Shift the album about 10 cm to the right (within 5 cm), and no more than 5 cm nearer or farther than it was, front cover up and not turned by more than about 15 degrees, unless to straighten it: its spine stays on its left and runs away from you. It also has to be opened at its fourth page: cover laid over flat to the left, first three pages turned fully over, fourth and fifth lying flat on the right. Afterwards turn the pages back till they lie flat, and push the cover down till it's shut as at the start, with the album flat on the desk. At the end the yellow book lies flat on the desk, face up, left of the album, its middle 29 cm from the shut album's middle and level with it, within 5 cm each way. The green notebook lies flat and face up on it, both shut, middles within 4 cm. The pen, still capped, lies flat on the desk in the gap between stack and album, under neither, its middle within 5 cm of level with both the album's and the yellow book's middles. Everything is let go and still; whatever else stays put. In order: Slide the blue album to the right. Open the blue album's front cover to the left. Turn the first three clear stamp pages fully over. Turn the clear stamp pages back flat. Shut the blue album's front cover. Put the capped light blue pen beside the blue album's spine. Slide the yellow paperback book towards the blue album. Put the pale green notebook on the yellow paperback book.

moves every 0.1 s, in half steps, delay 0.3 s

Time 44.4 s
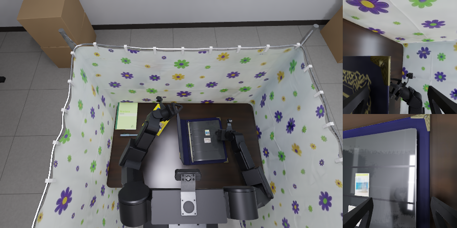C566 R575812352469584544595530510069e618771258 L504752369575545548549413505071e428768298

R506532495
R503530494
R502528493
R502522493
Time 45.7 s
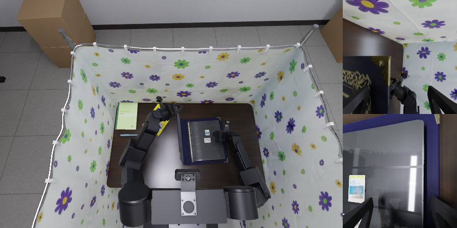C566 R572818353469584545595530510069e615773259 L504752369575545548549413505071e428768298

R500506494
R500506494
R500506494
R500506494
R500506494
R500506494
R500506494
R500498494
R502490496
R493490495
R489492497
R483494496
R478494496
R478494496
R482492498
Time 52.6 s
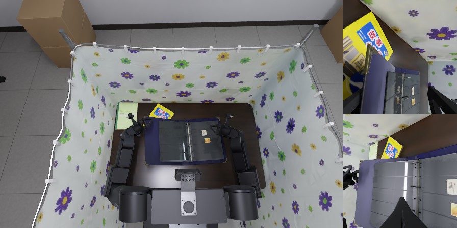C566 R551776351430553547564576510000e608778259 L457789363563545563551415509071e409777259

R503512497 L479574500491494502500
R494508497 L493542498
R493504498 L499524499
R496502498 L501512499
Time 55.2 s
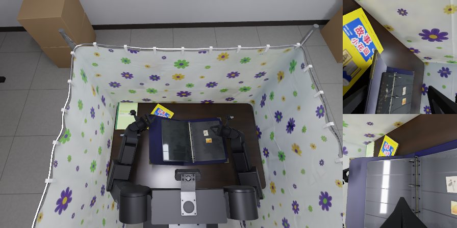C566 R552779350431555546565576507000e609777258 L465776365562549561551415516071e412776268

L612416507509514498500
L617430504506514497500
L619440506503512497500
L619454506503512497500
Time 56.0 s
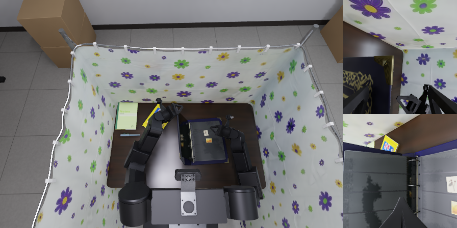C566 R552779350431555546565576507000e609777258 L507751369572544554548413507071e436772297

L607522511494508497500
L579524510494508500500
L553522508496506501500
L519512509
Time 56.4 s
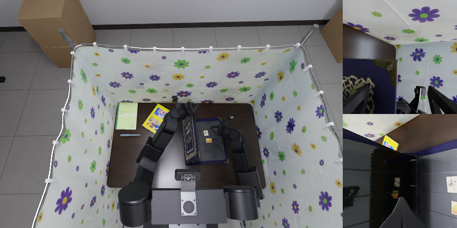C566 R552779350431555546565576507000e609777258 L529752371575543550547412505071e451772302

L504506507
L498498504
L498498504
L500496503
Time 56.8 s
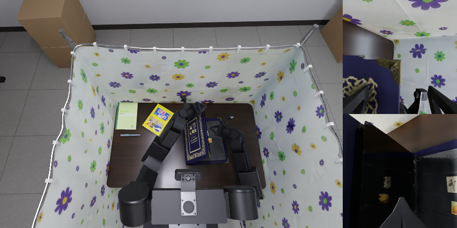C566 R552779350431555546565576507000e609777258 L538755372577543547547412505071e458771303

L498498504
L500496503
hold
hold
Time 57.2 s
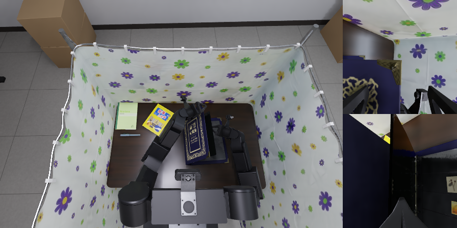C566 R552779350431555546565576507000e609777258 L538755372577544546547412505071e458771303

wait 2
R518512502
R537522505
R566558505494500497500
R590582507492502494500
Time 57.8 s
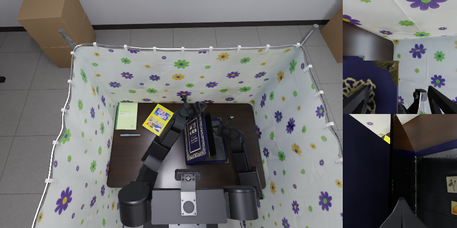C566 R552779350430555546565576508000e609777258 L538755372577543546547412504071e458771304

R594606509490504492500 Le484492509
R586614506490504492500 Le482490510
R571620504489502491500 L491502505
R562624500489502488500 L496502501
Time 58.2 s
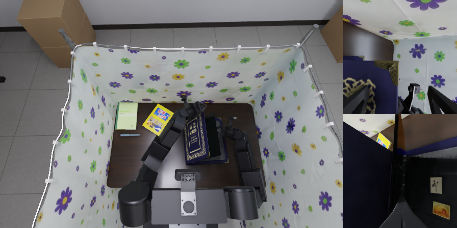C566 R561788351430556544566574512000e613775255 L539754372578543546546411505071e458771304

R545610499491502490500
R531594499492500491500
R539544505495500494500
R553502511 Le483492508
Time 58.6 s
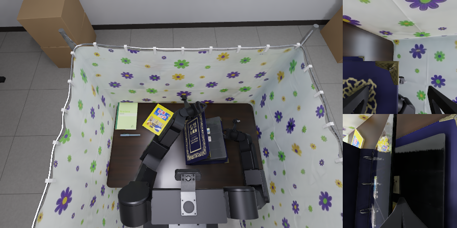C566 R573808353433561543570571510000e615774254 L539754372577544547547412504071e457770305

R543446515501502499514 Le482490510
R528414513503504497514e514488495 L496498501
R487370509514504498529e504498480 L487492501503496506500
R459348502520506498518 L473494497502492509500
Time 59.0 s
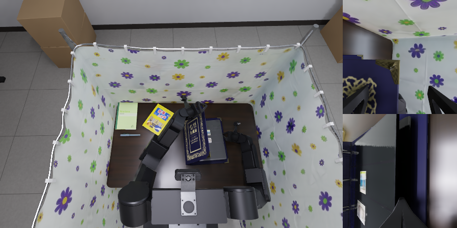C566 R579818351435565539572569506001e616773255 L538755372577543546546412505071e455769305

R440348484521504497525 L445492496506486519500
R437352481524508494516 L424490496510482526500
R436350480524508494524 L420504492519482536500
R429350478524508497516 L420522486525484545500
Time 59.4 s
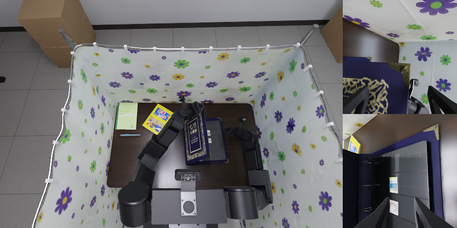C566 R578796353438565545574568504032e618772254 L534757373571549550552415509071e452768306

R420358483522506491519 L439558474523492552500
R407358490519502485511 L449576473526494555500
R389394490513492496507 L458586471524496556500
R384428489511486509500e480488591 L459592470521496556500
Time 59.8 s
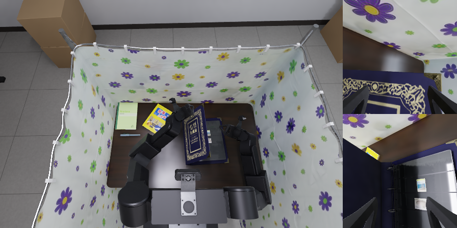C566 R569773349448564557578563501061e616772255 L516761373547559566573432510071e441764308

R394476488504490513500e469502561 L455598471521496556500
R406494488502490509500 L452604474518494556500e495514486
R427512491504494504500 L437614476515488559500e504522480
R445528493 L432632470510482559500
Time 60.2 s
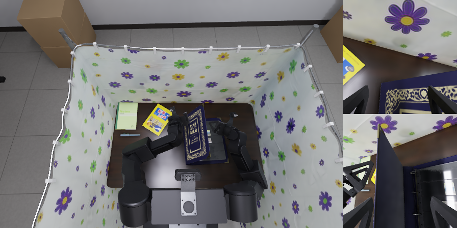C566 R551757348449561560579562504069e613771271 L506775370518557580593464504071e435762308

R517542498502502493500 L408616467502468547494
R576552501498506489500 L387596467494452529494
R617562507495514483500 L391558472488446508491e512580409
R635560515497520476500 L391570463472438487495
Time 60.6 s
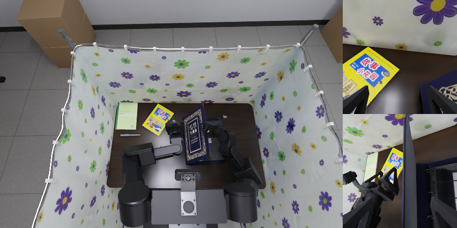C566 R539758347445558560577563509069e607774276 L497789367494546589599496509071e435764307

R619568509496516474500 L391548469478436482492
R612576507493514471500 L392524482485438484495e522542437
R606588504487516468500 L393530478480436478492e537544434
R602594505488518465500 L397540467477436478495
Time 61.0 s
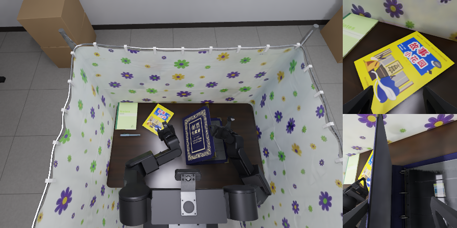C566 R557769347456563564585553506069e617771262 L474800360457551575588506547059e438777292

R585602501486514467500e511492479 L400542464479438476492
R571614495483512469500e502500485 L398532471481438479495e571524465
R554608494484512479500 L402528472483440481492e579516480
R541598492487508485500 L418536466483442475495
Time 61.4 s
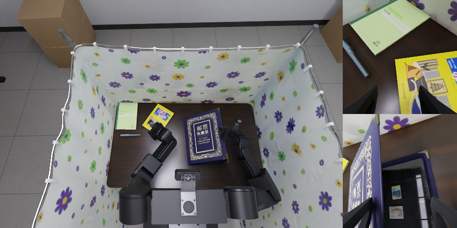C566 R576783350478573565594533495069e624766255 L453801357438563547561502579049e445784282

R529576493491506490500 L428528477485454481494
R517564492490504492500 L432512491491460487500e544486531
R502522493493502495500 L456508496495472488500e545488526
R497486494 L485514495496482487500
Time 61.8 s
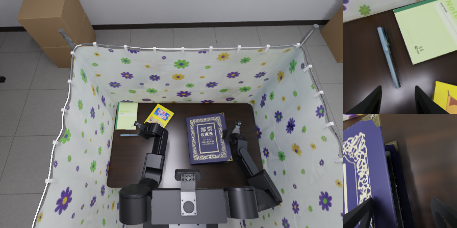C566 R586800350493579561597519487069e624766254 L435806351434574513526506596039e458786278

R472446501501498501500 L492512497497492494500
R450422507507494502500 L494506500
R408414518514488504493 L498504504e525496504
R382426515515484505493 L498502504e525496504
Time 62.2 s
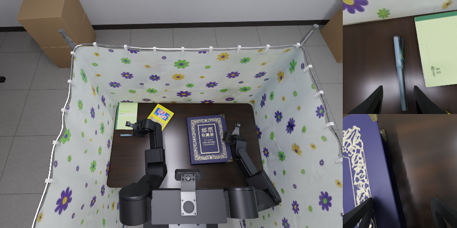C566 R587805348497583556597515483069e623766254 L427806350437577499509509599037e464784283

R358442510512482511490e436544555 L511506503502498493500
R358444507511482509494e429544559 L503500506
R378446511511486509492 L497498506
R393448510511486506500 L497498503
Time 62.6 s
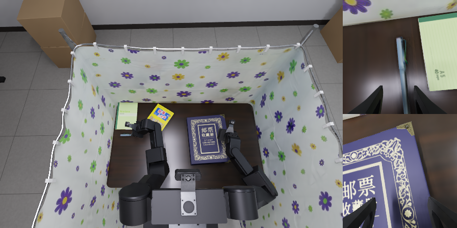C566 R572793349494580559598515490061e619768262 L426807349437578497508510599037e466784283

R426460508510490505500
R440470506507492505500
R471480504
R484484506e499494517
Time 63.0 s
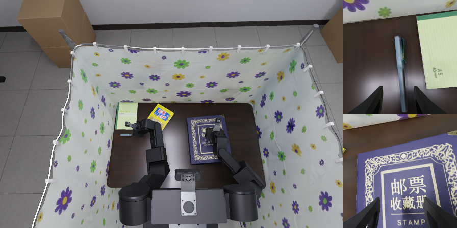C566 R551786350486577563598519499052e608775271 L427807350437578498508509599037e467784283

R496488504e505494512
R497486506
R501488504
R501488504
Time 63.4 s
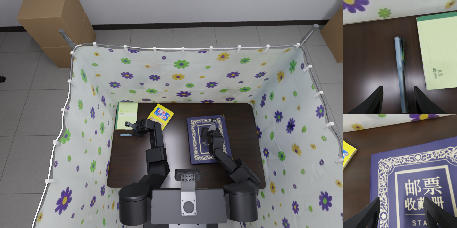C566 R545784350484576563598520501052e605776274 L426807350437578498508509599037e467784283

R500490503
R503494503
R501496501
hold
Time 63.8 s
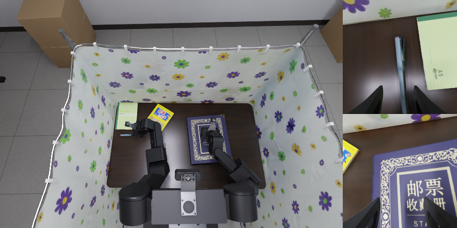C566 R545783350483575564598520502052e605775275 L426807350437578498508510599037e467784283

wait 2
L487518501
L473532500
L452544498
L446554494497502506500e461504495
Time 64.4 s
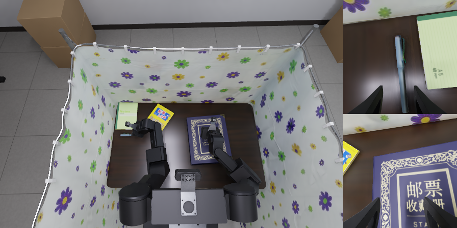C566 R545782351483575564598520502052e605775276 L427807350438579498508509599037e466784283

L461550492494504505500e482502495
L491550490
L498542491
L495534491494500503500
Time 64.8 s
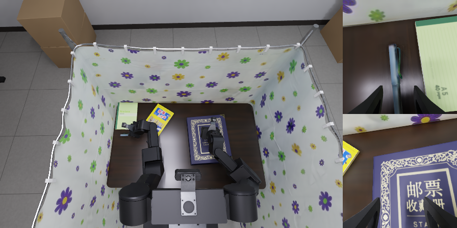C566 R545782351483575564598520502052e605775276 L419814351437578500509507599037e459784284

L495522491496500501495
L495512491496500501495
L495510491496500501490
L495510491496500501490
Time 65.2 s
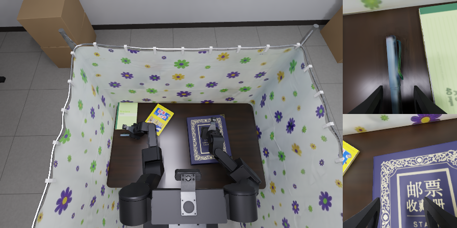C566 R545782350483575564598520502052e605775276 L419821351438579500509507599036e459784284

L495510491496500501490
L495508491496500501490
L493508493496500501490
L495506494497500500492
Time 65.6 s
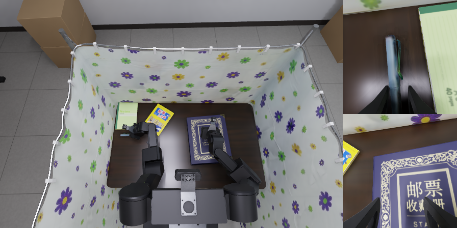C566 R545782350483575564598520502052e605775276 L419821351438578500509507599022e459784284

L495506494499500501493
L497506494499500501495
L497504494497500500495
L500482494497500500505
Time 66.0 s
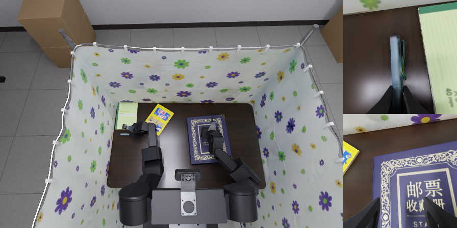C566 R545782350483575564598520502052e605775276 L419821351438578500509508599013e459784284

L503462494
L524440500507508499500e534510478
L544422506516516497500e554514467
L586436500525530488500
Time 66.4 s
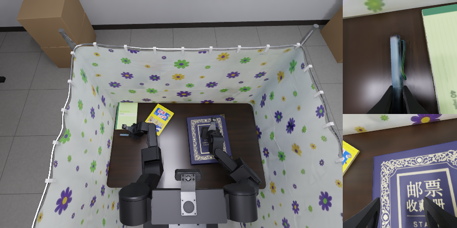C566 R545782350483575564598520502052e605775276 L418821350438578497509510599013e458784284

L605452494527542489500
L618458485529552490500
L631452490532558487500e492524408
L635442494535560488500e471518421
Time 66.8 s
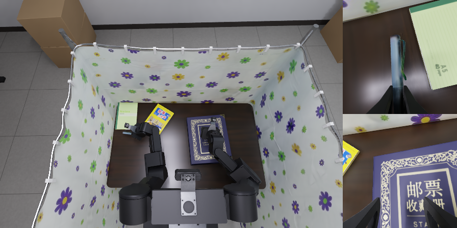C566 R545782350483575564598520502052e605775276 L425812349440580506521508597013e464787278

L625442492533562492500
L629452488529560487500
L644460486523562484500e467504457
L644468486519560485500e463502477
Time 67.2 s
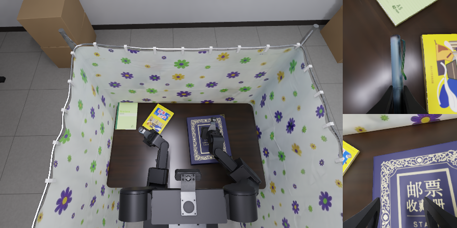C566 R545782351483575564598520502052e605775276 L453810345461582542562490578013e463792257

L638472488519560488500
L638480486513556485500
L637484481511554485500
L610488490511542488500e485498516
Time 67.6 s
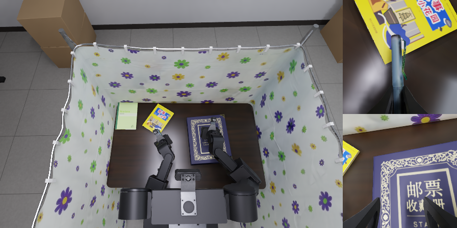C566 R545782351483575564598520502052e605775276 L477809342487579560585477548012e457793249

L584498491509532492500e485498519
L552512501509518498500
L534522507506506497500
L522512507
